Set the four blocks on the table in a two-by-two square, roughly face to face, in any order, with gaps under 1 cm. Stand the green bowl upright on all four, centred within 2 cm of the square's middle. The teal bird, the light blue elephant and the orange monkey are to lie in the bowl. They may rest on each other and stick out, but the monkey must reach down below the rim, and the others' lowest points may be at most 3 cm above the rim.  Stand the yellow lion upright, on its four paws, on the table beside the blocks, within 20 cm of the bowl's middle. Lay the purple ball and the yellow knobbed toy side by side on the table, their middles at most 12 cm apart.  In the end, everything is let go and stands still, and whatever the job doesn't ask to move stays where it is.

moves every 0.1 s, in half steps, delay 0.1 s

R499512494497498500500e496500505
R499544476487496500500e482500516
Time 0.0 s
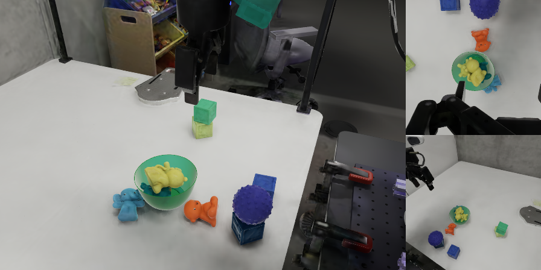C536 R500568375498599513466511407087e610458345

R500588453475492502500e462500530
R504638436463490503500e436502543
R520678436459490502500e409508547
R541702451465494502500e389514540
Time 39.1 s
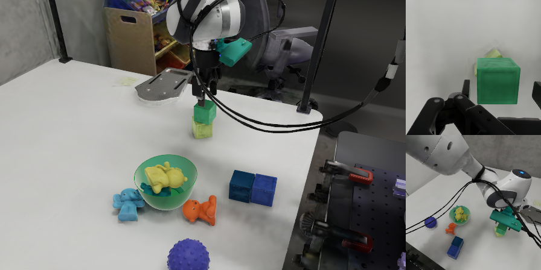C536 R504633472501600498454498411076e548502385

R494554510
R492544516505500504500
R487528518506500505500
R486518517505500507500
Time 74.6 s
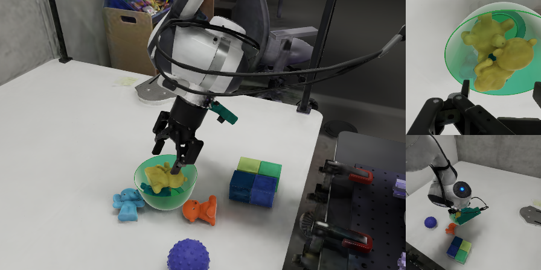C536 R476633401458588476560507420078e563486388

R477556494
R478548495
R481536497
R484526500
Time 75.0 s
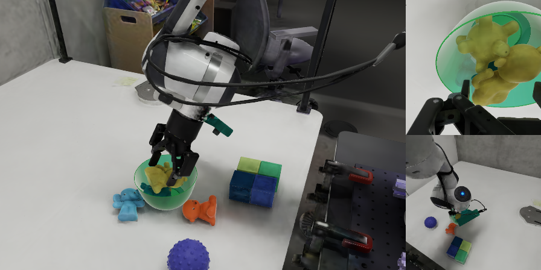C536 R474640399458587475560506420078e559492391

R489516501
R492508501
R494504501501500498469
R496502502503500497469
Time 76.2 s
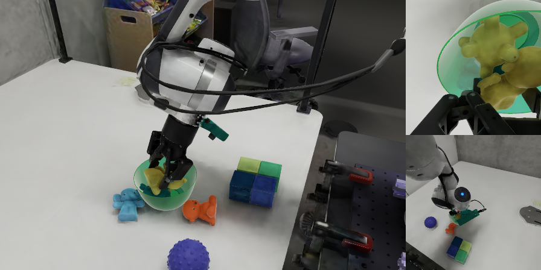C536 R472642399458588476559506420055e557495391

R504502501
R504500501
R504492501500500500460
R504482501
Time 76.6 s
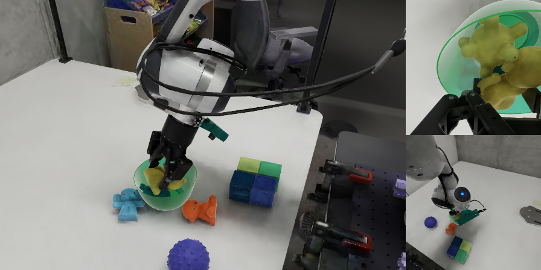C536 R472642399458588476559506420055e557494391

R504466501
R504450501
R504430498
R506416492
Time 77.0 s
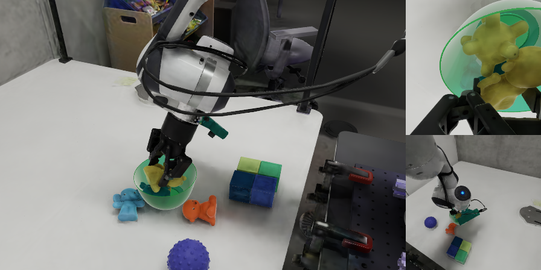C536 R471640401458588477558507419054e558493389

R509428486
R511444483
R514464483496496499490
R513478485496496499490
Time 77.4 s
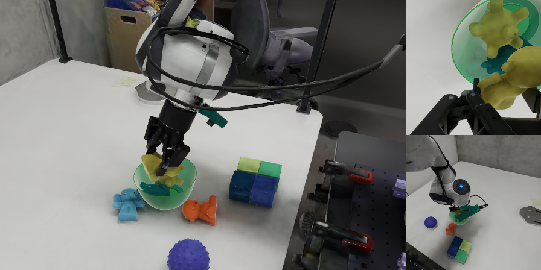C536 R471633401458588478558508419054e559488386

R512484486494496501490
R509484486494496501490
R506482490
R504484495
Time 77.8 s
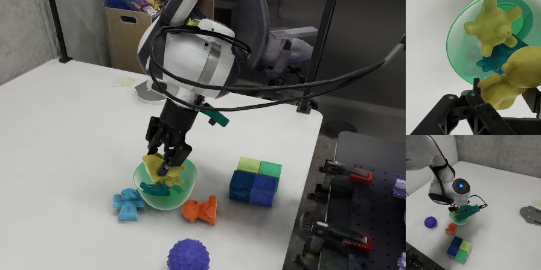C536 R472632399459588477559506420054e560487385

R503488497
R501496498
hold
R499504502
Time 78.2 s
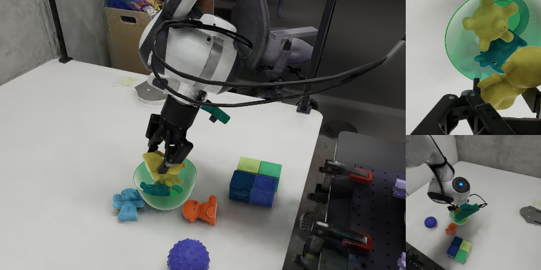C536 R473630399459588476560506420054e561485384

R499504502
R496504502
R497504500
R496504499
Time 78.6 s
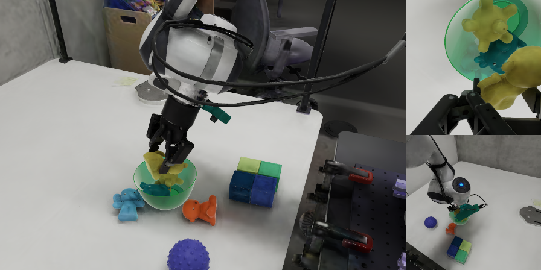C536 R473630399459588476560506420054e561485384

R496504499
R496504499
R496504499
R513494516504502485490
R531484534507506470490
R551484551513508456490
R556478557516510453490
R558480559517510452490
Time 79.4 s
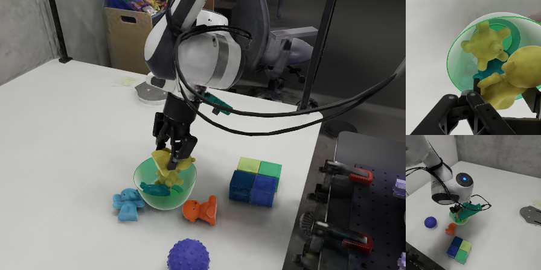C536 R480631405476595480559498419054e559484379

R559486560517510452490
R558492564520512451490
R556496567520512451490
R552500569521510453490
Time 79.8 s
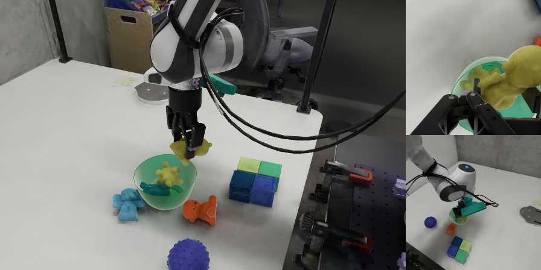C536 R492630414501599488553489416054e556483371

R548506571521510453490
R545510574521510453490
R542512574524508452490
R541512576524508452490
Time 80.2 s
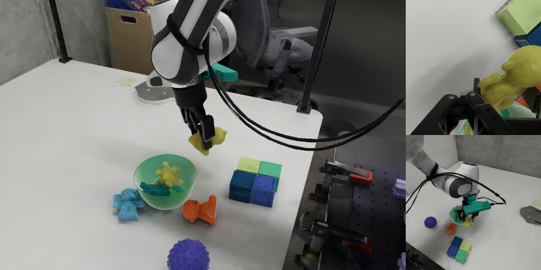C536 R503631423526596496545484412054e551487368

R539512575527506452490
R538512573527506452490
R537512575527506452490
R534518572527504452490
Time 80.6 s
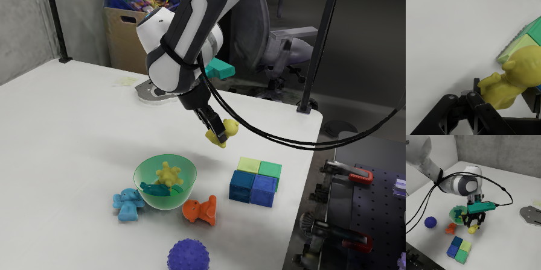C536 R513633432547588503538483409054e545494367

R531526572528504453490
R523542563530502452490
R515556557530502452490
R500568544530500455490
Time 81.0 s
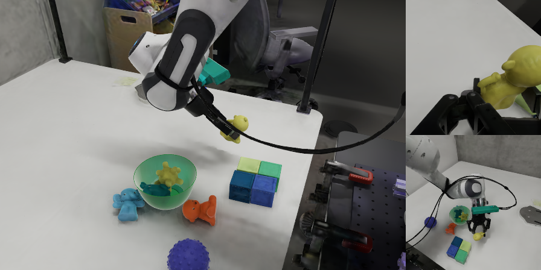C536 R523637441570571510529485406054e537511367

R486570533528498461490
R477564525524496465490
R471540520518494478490
R466530516512494489490
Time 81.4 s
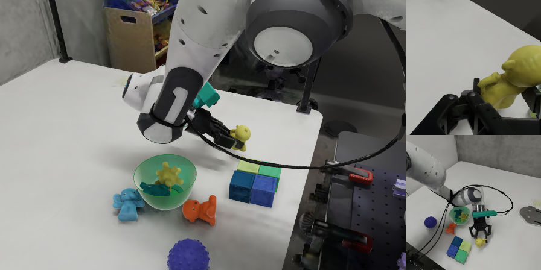C536 R526648444582555516526489404054e532528368

R467520512508496496490
R468516507
R469514506
R472516503
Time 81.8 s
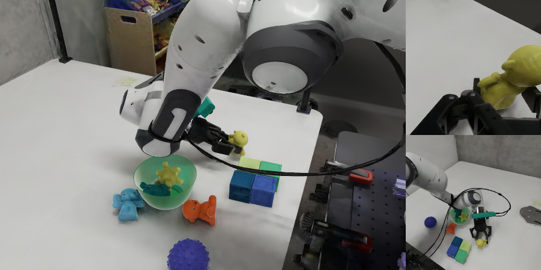C536 R525651445583552519527491404054e531536368

R473518501
R476520501
R476522498
R476516498
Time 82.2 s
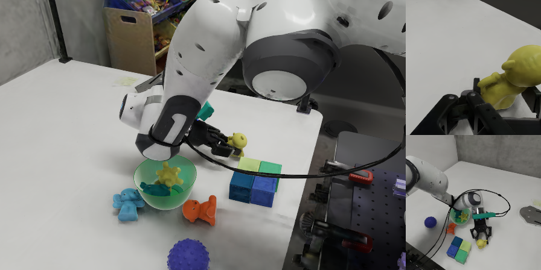C536 R525654446584551520528491404054e531538368

R474512497
R474506494
R474504494
R474502494
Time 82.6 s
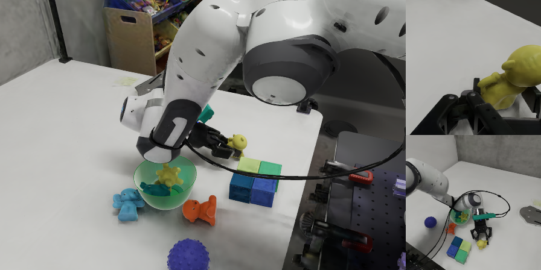C536 R525655446584551520528492404054e531540369

R474502494
R478504492
R485504493
R493504496
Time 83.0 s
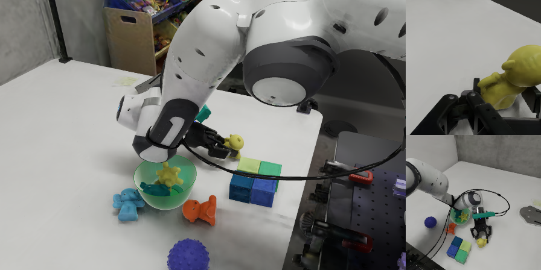C536 R522655445583552520528492404054e531540369

hold
hold
hold
hold
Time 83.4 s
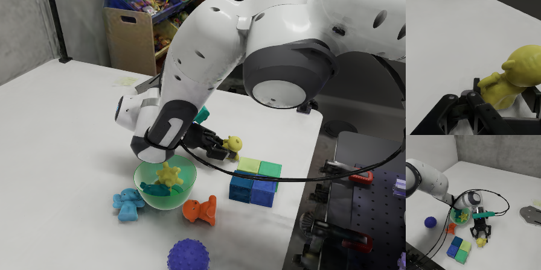C536 R522655445583553519527492404054e531541369

hold
hold
hold
hold
R501500498498498499523
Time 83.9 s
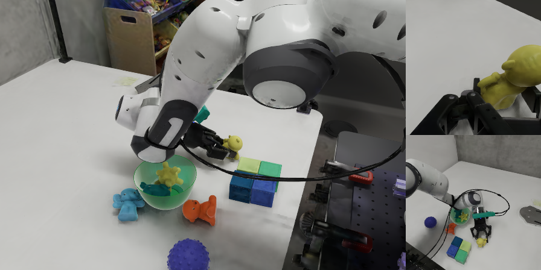C536 R522655445583553519527492404054e531541369

R501500498498498499523
R501500498498498499523
R501500498498498499518
R501500498498498499509
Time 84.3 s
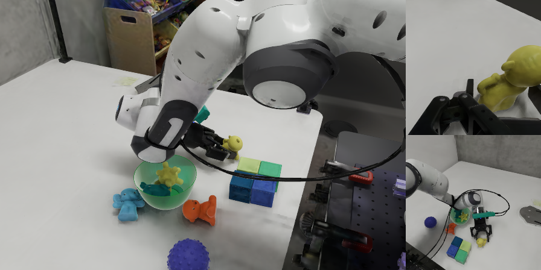C536 R522655445583553519527492404077e531541369

hold
hold
hold
hold
hold
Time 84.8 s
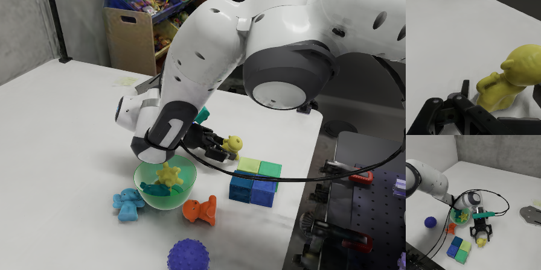C536 R522655445583552520528491404078e531541368

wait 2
R491488498
R481478497
R464460493499500502500
R448444490496498505500
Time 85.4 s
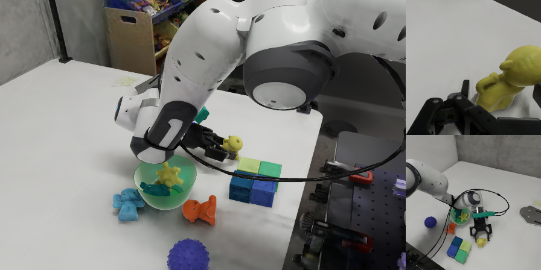C536 R521654445583552520528491404078e531540368

R443434484487488513510
R448430478476480522510
R453438463470474527508
R457448451467468530500
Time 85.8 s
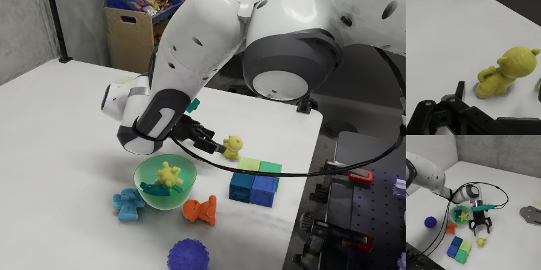C536 R512646443578558522537486408087e531533365

R459460437466464531500
R459470427466462531500
R460474423469460531500
R459474424470458530500
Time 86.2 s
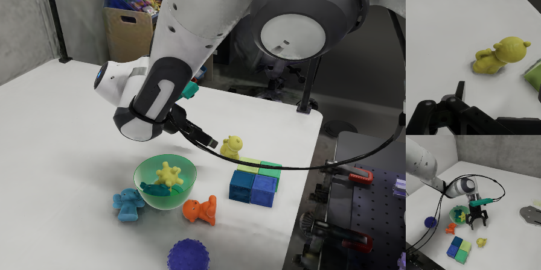C536 R504641436565572525555478419087e533518361

R458472426473454529500
R457470427474454531500
R457468427477452530500
R457468427478452529500
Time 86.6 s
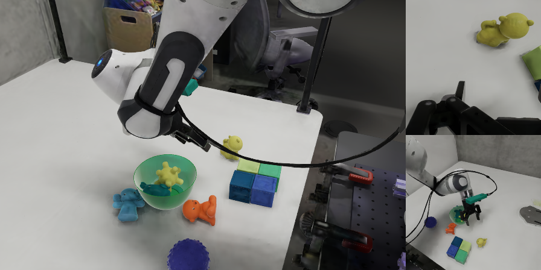C536 R496639427550582528573477436087e536505357

R457468427481450529500
R454468428483448530500
R452468426486448530500
R452470426487448528500
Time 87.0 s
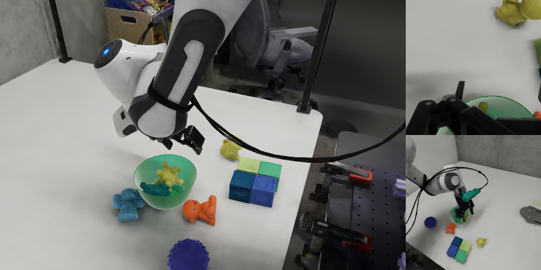C536 R488636419532590531589483458087e541496354

R469474443491462521500
R470480446492464519500
R470486452493466520500
R466490453496466520500
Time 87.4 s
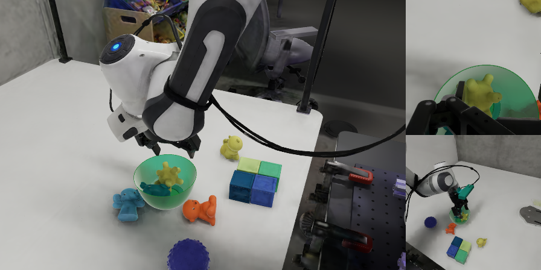C536 R483634412519593533596489476087e544491353

R477490462497474516500
R483498467497480513500
R486504476495482512500
R487508481495484512500
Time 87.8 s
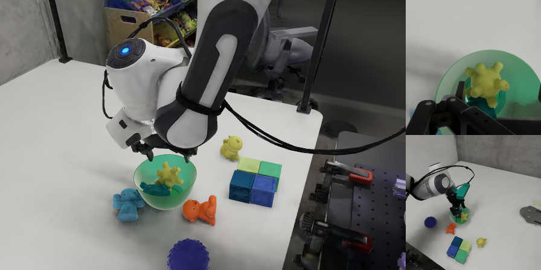C536 R480635409512593534599493485087e545490352

R487510484497486510500
R487514484497486510500
R486516486498486512500
R485520487498486512500
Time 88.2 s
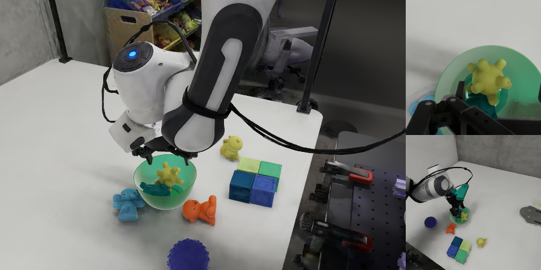C536 R480636408508594534599495491087e545490352

R486516488498490509500
R488510490498492509500
R486504491498494509500
R485502490498494509500
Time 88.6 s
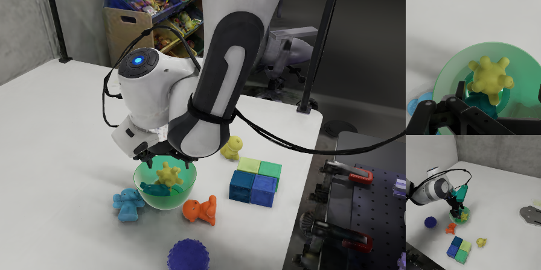C536 R480638407506594534600496493087e544491352

R486500491498494506500
R489500491498494506500
R491502492498496506500
R495502493
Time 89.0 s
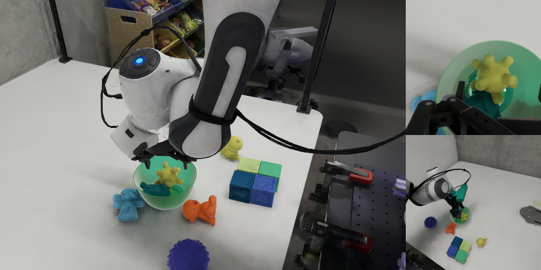C536 R478638407503594534600498495087e544491352

hold
hold
hold
hold
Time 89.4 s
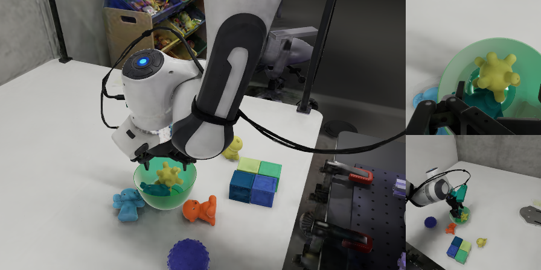C536 R478639406502594533600499496087e544491352

R500496500
R500496500
R500496500
R500496500
R500496500
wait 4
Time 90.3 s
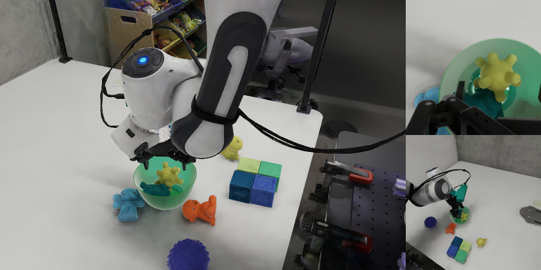C536 R478639406502594533600500496087e544491353

hold
R503522505
R503544513
R502558517
R496566520
R489562519
R483552517
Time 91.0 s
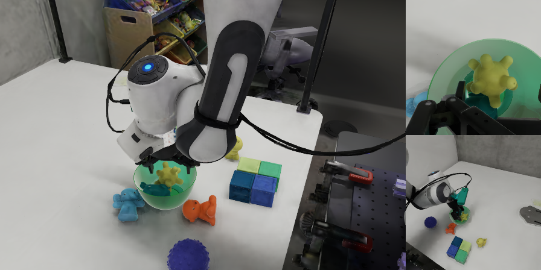C536 R481644408503595532600499495087e543494354

R480538515
R480526512
R480520509
R481516507
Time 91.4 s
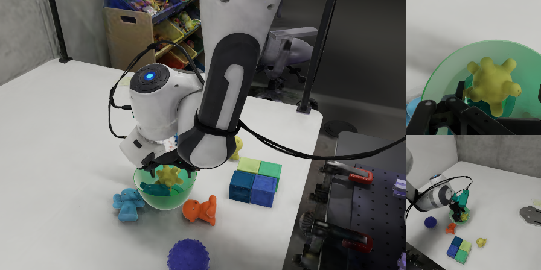C536 R480647409503594533600498495087e541497355

R482516509502500501460
R484516507502500501460
R486516507502500501460
R491514505502500501464
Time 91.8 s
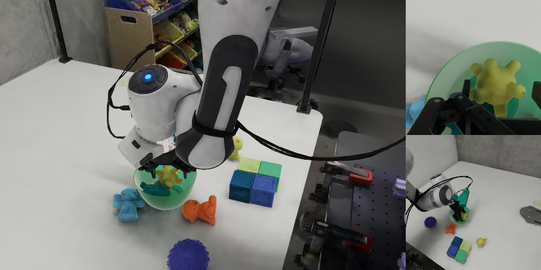C536 R479648409503594533600499496071e540497355

R493508502500502503473
R496502502499502502482
R503504500500502500491
R506504499500502500493
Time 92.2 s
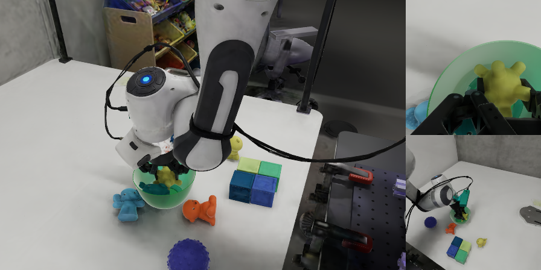C536 R478648410502594533600500495046e539499355

R504504498500500500493
R504504498500500500494
R504504498
R504504498
R504504498
R504504498
R504492498498500499460
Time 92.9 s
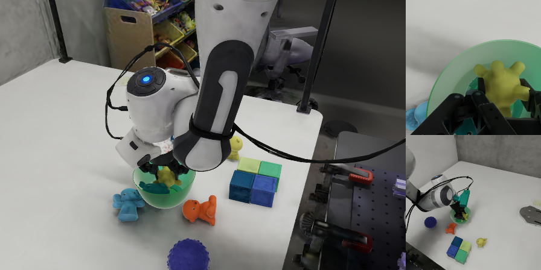C536 R478649410502594533600500495045e539499355

R504480498
R506458499
R506436499
R506412499
